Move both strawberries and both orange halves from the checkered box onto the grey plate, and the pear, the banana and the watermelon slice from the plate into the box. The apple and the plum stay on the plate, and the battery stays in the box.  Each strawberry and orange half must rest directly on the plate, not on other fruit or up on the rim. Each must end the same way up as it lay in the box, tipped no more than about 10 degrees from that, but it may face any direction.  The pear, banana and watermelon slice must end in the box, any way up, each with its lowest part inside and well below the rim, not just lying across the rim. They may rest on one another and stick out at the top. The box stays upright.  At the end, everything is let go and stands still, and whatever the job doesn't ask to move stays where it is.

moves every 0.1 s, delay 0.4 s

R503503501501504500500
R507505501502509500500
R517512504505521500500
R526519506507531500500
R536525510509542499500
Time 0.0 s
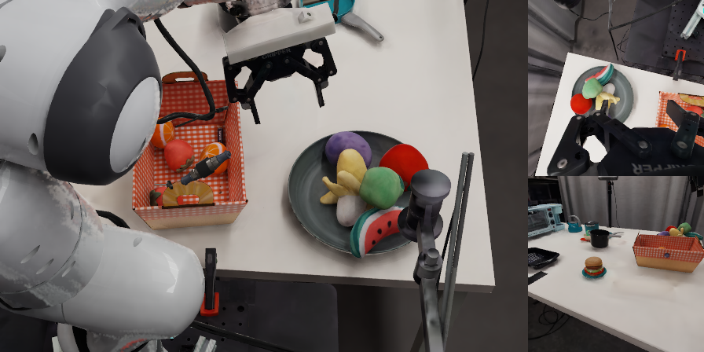C555 R503712424523593470404518479088e449601341

R542530512510549497500
R545533515509553496500
R546534515509554494500
R547534516508555493500
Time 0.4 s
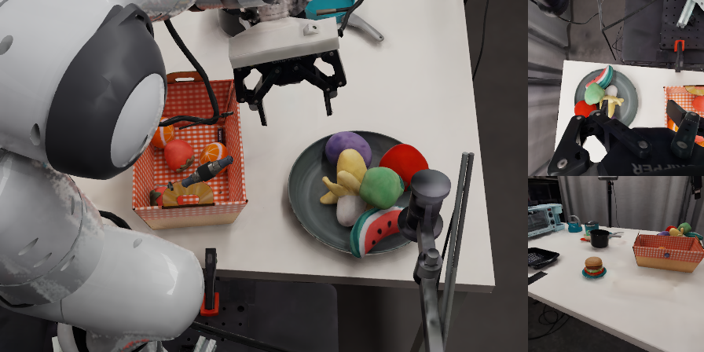C555 R507715423518594471402519499088e451601344

R547533516507555492500
R546532515505553491500
R545531515504552490500
R539527514502545491500
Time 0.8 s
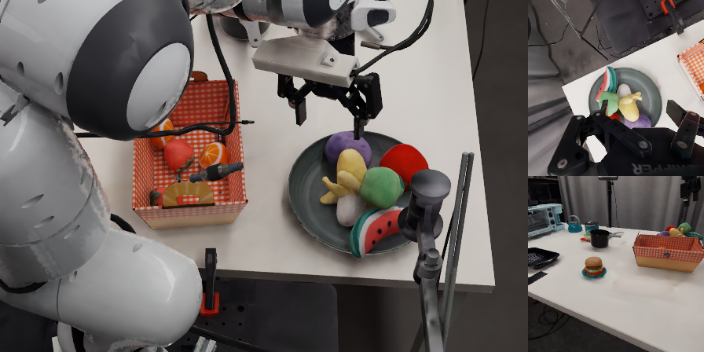C555 R520726426507597475420520556088e456602357

R534523512501538493500
R526517510501528495500
R520512509500521496500
R513507507500514498500
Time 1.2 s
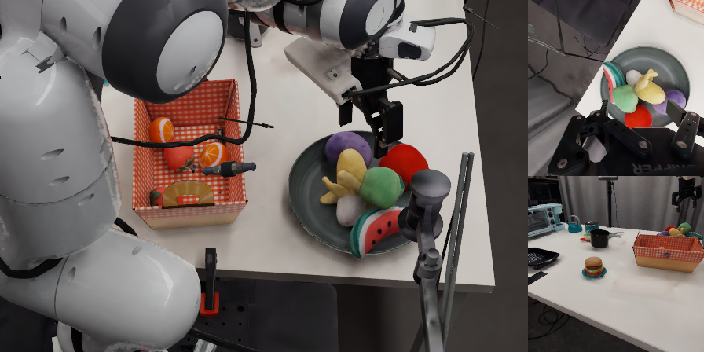C555 R531734428504597478455521587088e462605367

R508503505500508499500
R505501504501505500500
R503500503501503500500
R503499502
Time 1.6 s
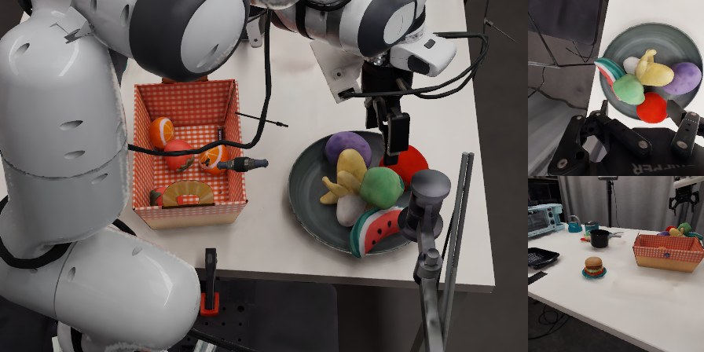C555 R539739431504597477483523596088e466608375

R503500502
R502500502
hold
hold
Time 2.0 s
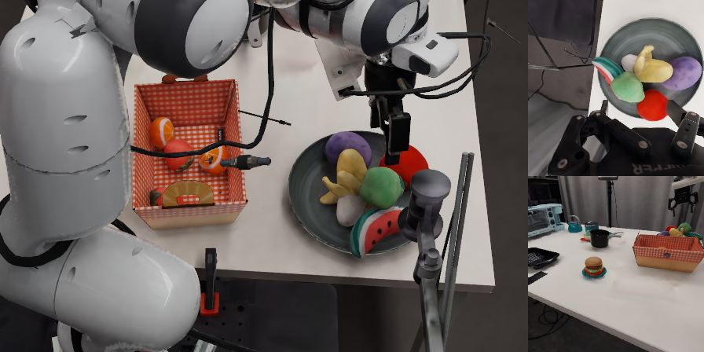C555 R539740431503597477486523596088e466609376

hold
hold
hold
hold
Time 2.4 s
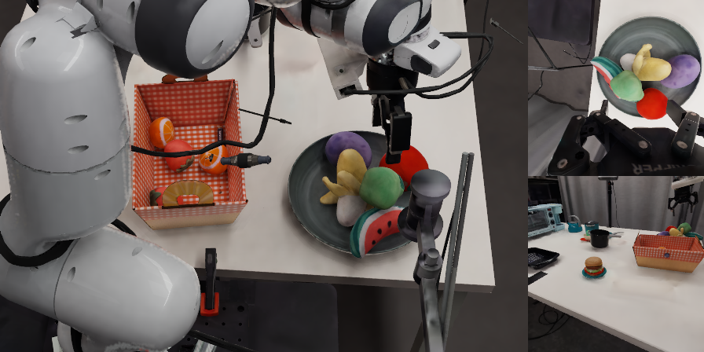C555 R540739432503598478487522597088e467609376

hold
R500505498
R501512496500501500500
R503526491500502500500
R504538487
R503544485500502500500
R502545485
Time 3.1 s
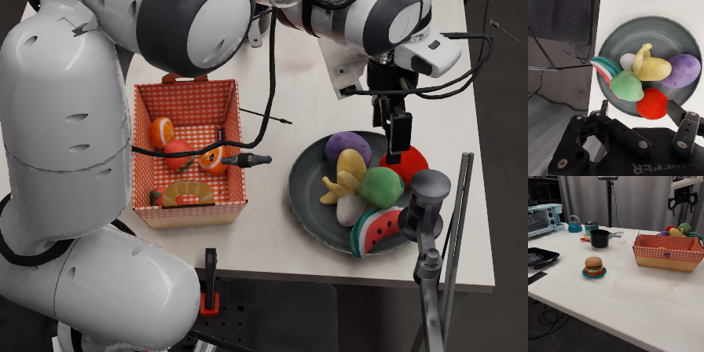C555 R540740432503597478488522597088e467609377

R500538488
R499531491
R497523493
R496517494
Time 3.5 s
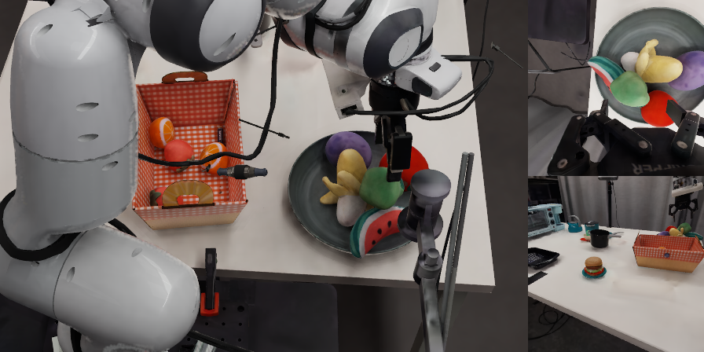C555 R541750429502597478490523597088e469612381

R496510496
R496505497
R496501498
R496500499
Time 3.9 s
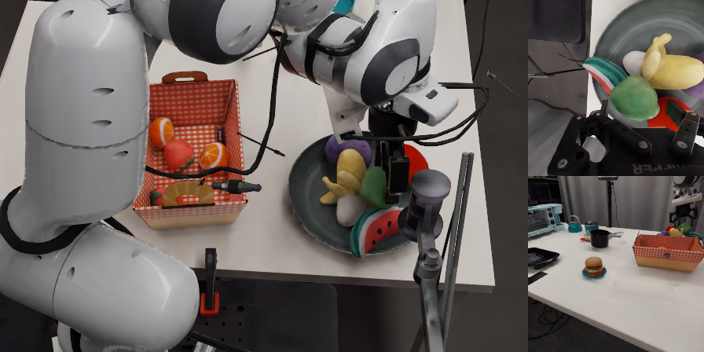C555 R542759426503597477492523597088e472616386

R496500499501498501460
R496499499501498501460
R496498499501499501460
R497497499501499500460
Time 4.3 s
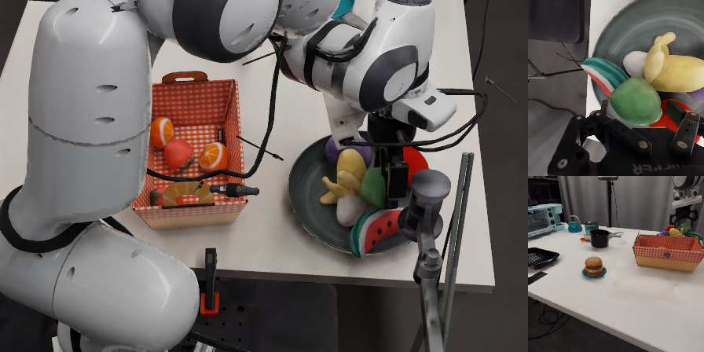C555 R542761426503597477492523597088e473616387

R497496499500500500460
R497496499500500500460
R498489501500500500460
R498483502
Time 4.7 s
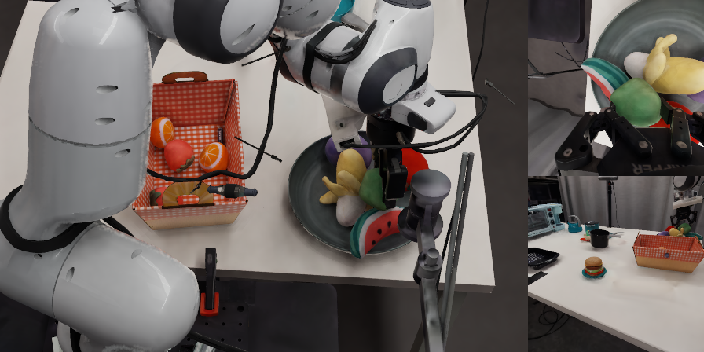C555 R541762425502597477490523597065e473616386

R499469505
R498458507
R492454510498495500490
R488454513497491500490
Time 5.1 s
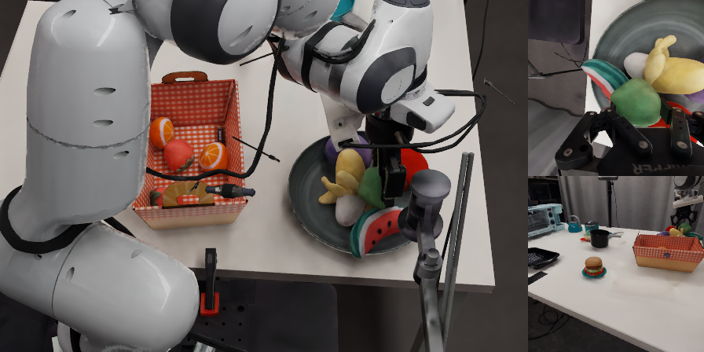C555 R541760426503598479490521597065e472615384

R469463519497475499490
R452472525497461499490
R436482527497450499490
R427488528497445499490
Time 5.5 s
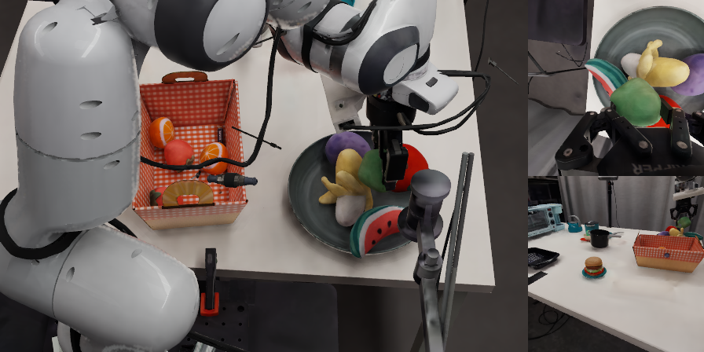C555 R540751429502598480488520597065e469612380

R426491528498442498490
R428492528499440498490
R430492528500440498490
R431492529500440499490
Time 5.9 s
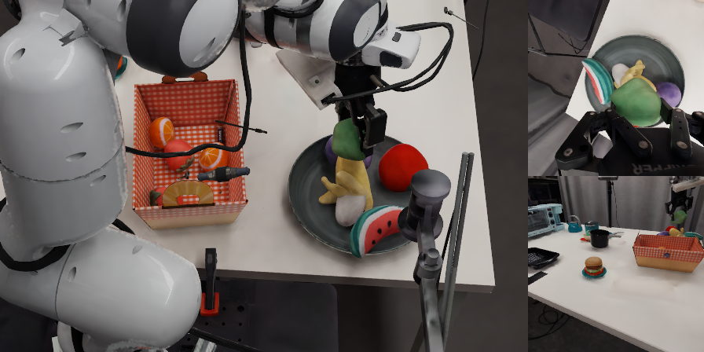C555 R526742437510598481453521586065e462607373

R431491530500440498490
R431491531500439498490
R433492531500441498490
R435493531500442498490
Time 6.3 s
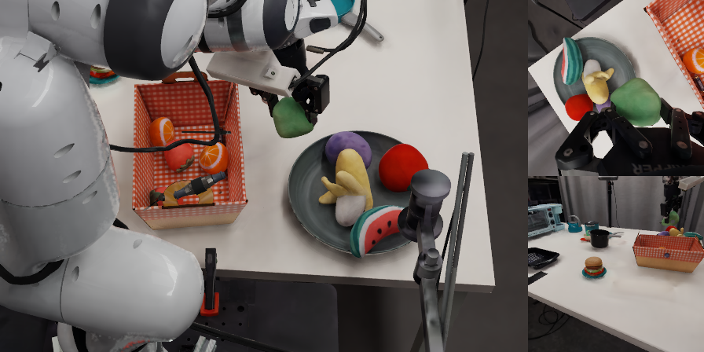C555 R502740447519598490412521543065e455604367

R445494527500450498490
R453495524500457498490
R467496518500469499490
R476497514500477499490
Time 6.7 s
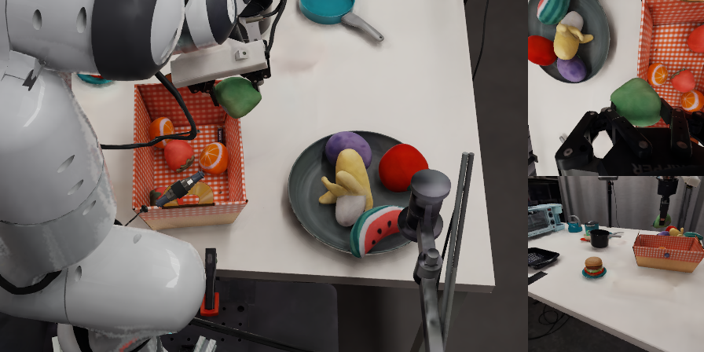C555 R477738458520598506405521477064e450602363

R487498509500487500490
R493499506500493500490
R496500504
R496500503
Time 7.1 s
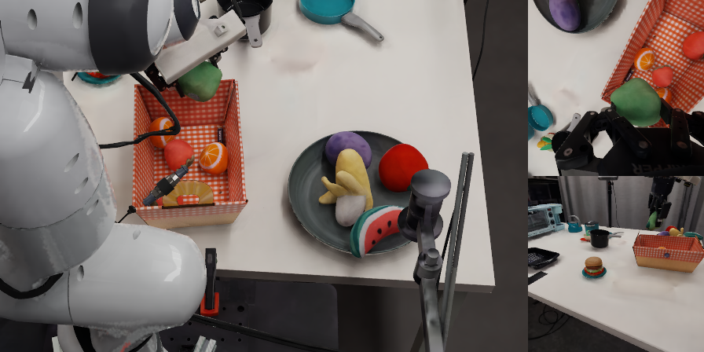C555 R465737463518597513421523443064e449602363

R496500503
R497500503
R497500503
R499500503
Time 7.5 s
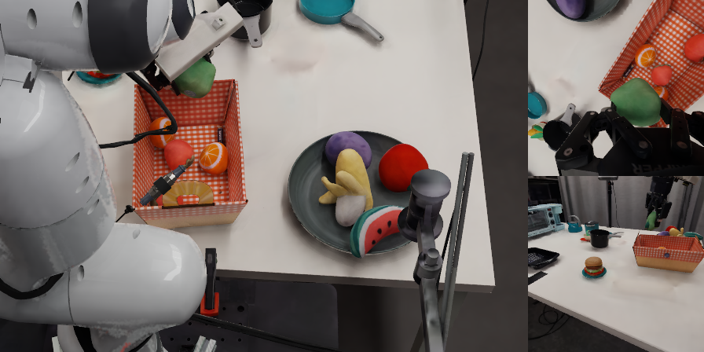C555 R464737464518597514424523439064e448602363

R501500502
R502500502
R502500502
R501500502
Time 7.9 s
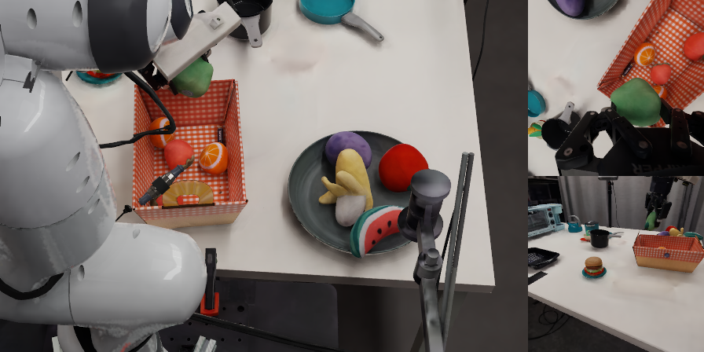C555 R463736464517597514424523438064e448602363

R500500502
hold
hold
hold
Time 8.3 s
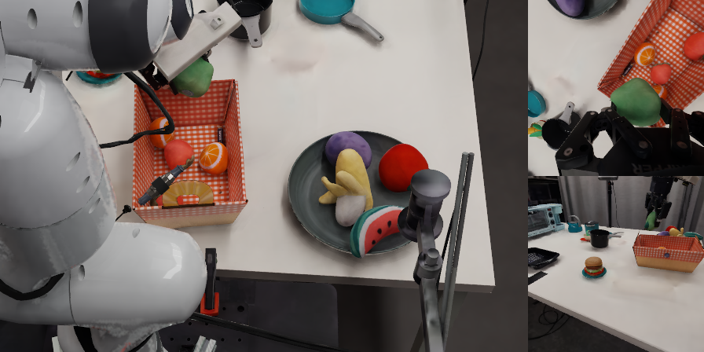C555 R463736464517597514424523439064e448602363

hold
hold
hold
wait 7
R501507500
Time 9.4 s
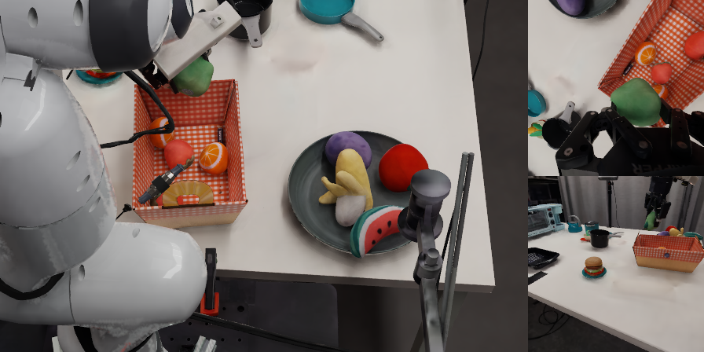C555 R463736465517597514424523439064e448602363

R502515501500501500490
R504532504500502499490
R506547507500504499490
R509559509500505498490
R510564510501505498490
R509561511501504499490
R508555511501503499490
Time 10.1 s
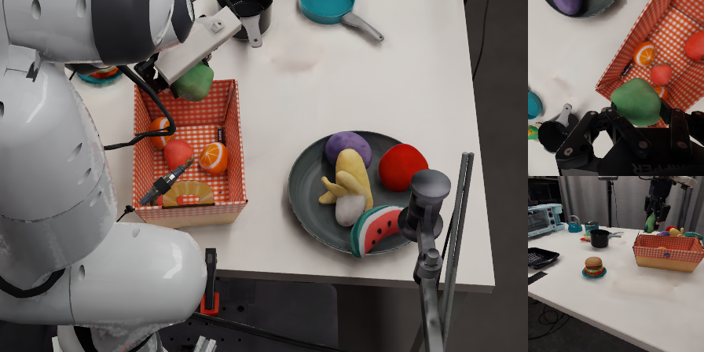C555 R463741465517598513424522439063e449604367

R505544510
R503536509
R501527507
R501521505
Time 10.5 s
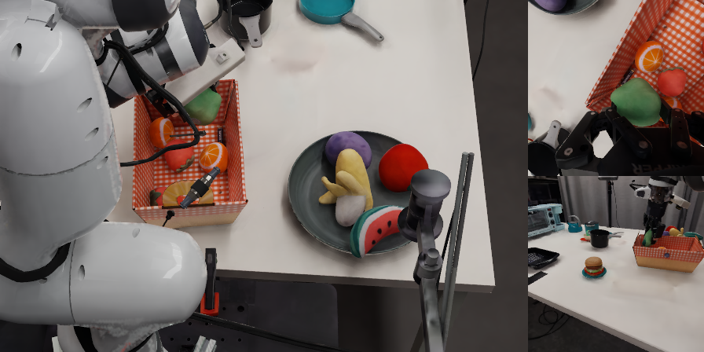C555 R466758466519597512422522442063e450609382

R500513504
R499507503
R499502502
R498500502
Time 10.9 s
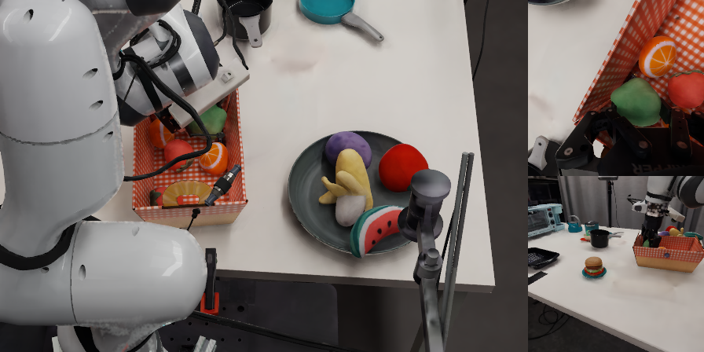C555 R467769467520597511421522442063e450615392

R498499501502500500516
R498498500502500500516
R498498500502500501516
R498497498501500501510
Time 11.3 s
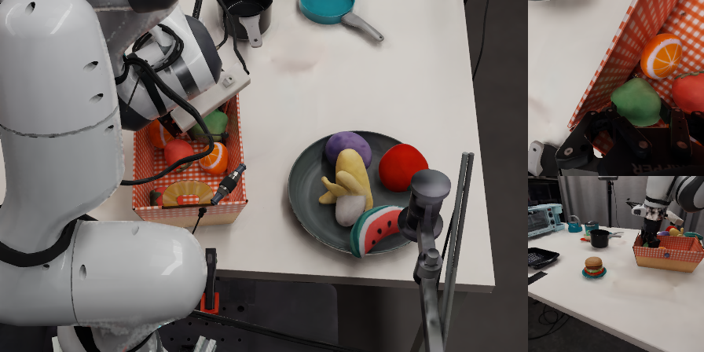C555 R468771468520597511421523442063e450617395

R497490496
R496483495
R492466492
R489451489
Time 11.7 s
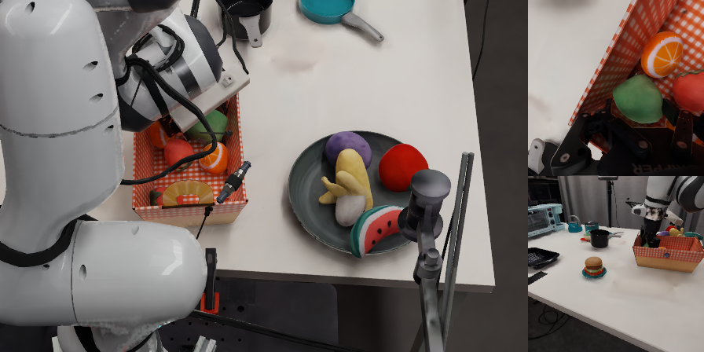C555 R467771468520597512422523442078e450617395

R493442483499502500500
R498438478498503499500
R522446469494509498487
R543456462491514497487
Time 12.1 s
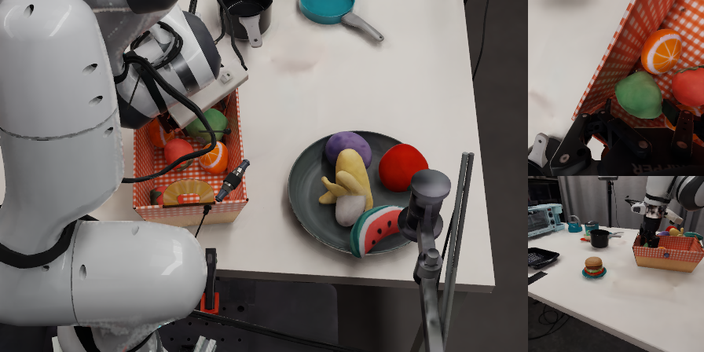C555 R466768470520597514421524443078e449615392

R565471459487519497490
R577482459486523497500
R583489462485525497500
R584493466484525498500
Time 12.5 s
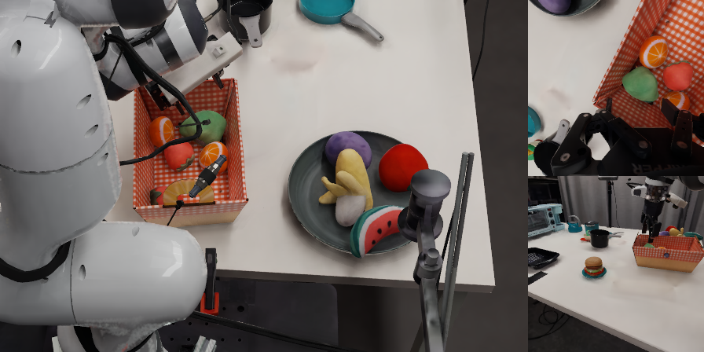C555 R470751467524597509418525449066e450608380

R581495469484525499500
R579498473484524500500
R569500478485521501500
R559502482487519502500
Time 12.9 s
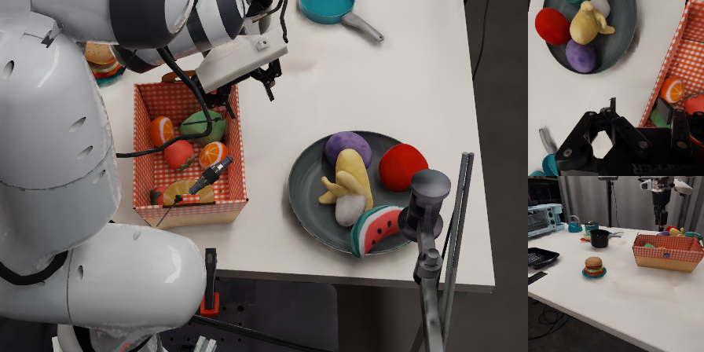C555 R492746457528596493409524466066e453606376

R541503488490514503500
R527504493492510503500
R512503496494505504500
R502502498496502504500
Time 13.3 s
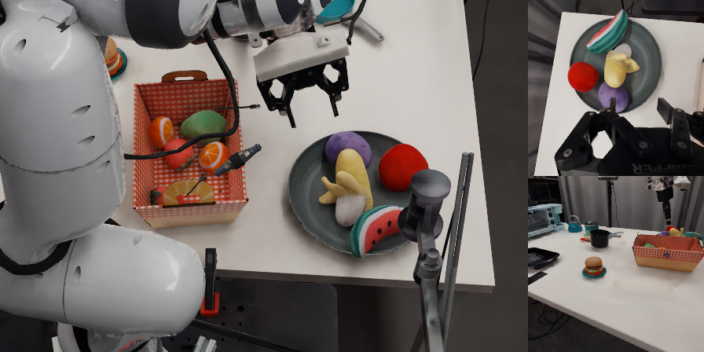C555 R516744448527592473404524486066e458609381

R498502498497501504500
R496501497498501504500
R495500496498501504500
R495500496499500504500
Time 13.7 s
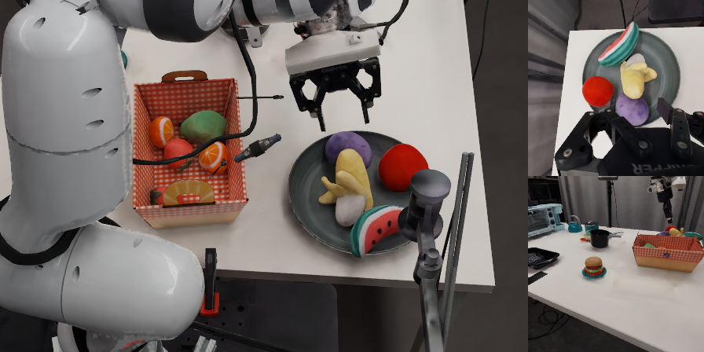C555 R526744446524590464403524495066e462613387

R497500497499500503500
R498500498
hold
hold
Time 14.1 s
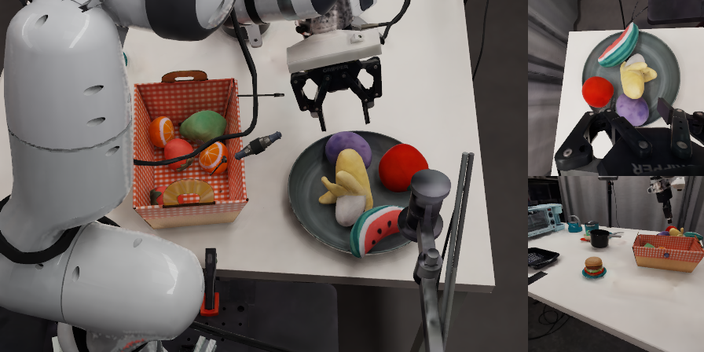C555 R526744446522590463403522495066e462613387

hold
hold
hold
hold
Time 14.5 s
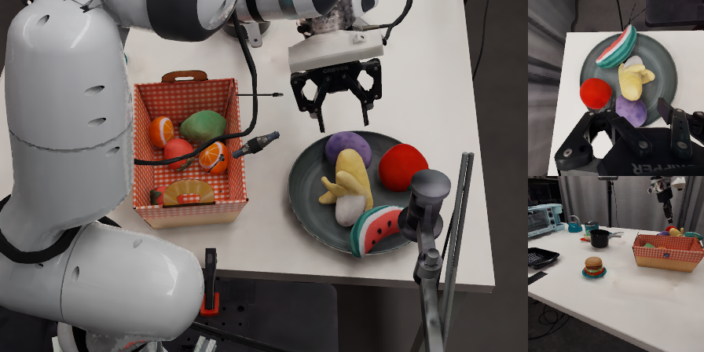C555 R526744445521590463402521495066e462613387

hold
R501506498
R503512496
R506527491
R509540487
R510547485
R510547484
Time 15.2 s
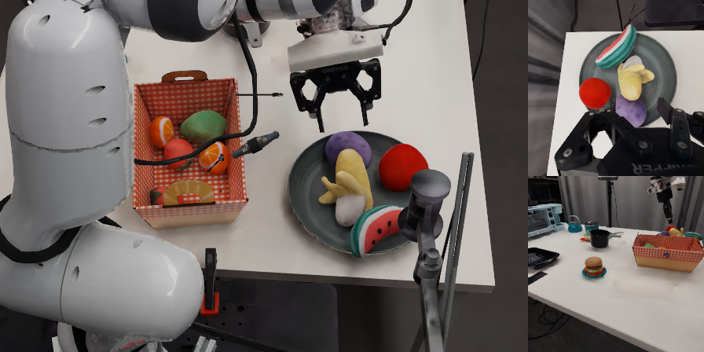C555 R525745445521590462402520495066e463614388

R509540486
R508532488
R507523491
R506517492
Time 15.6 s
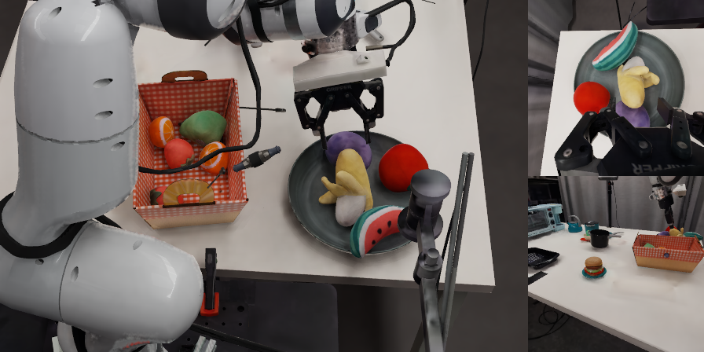C555 R527754442519590461402519496066e465616391

R505511494
R505506496
R505503497
R504502498502500498500
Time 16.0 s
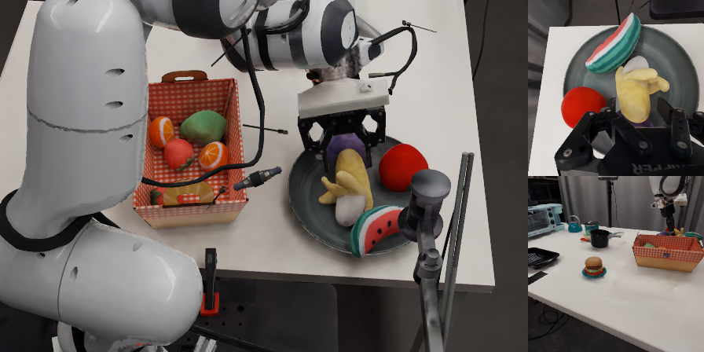C555 R529763438518590461402518496066e467620395

R504501498502500498460
R504501498502499498460
R502500498501499498460
R501499497500500498460
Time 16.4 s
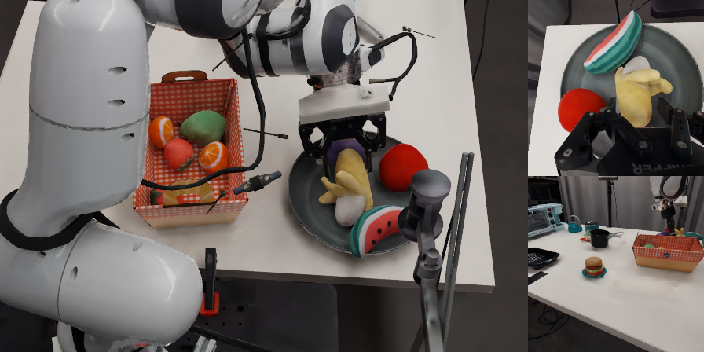C555 R529765438518590461402518496066e468621396

R499498498500500498460
R498497499500500499460
R498497500500500499460
R498497500500500499460
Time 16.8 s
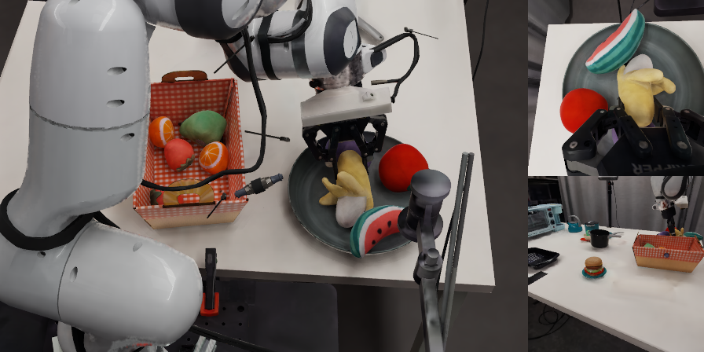C555 R530766437519591462402519495041e468621395

R496490503
R495483506
R491467511
R488454515
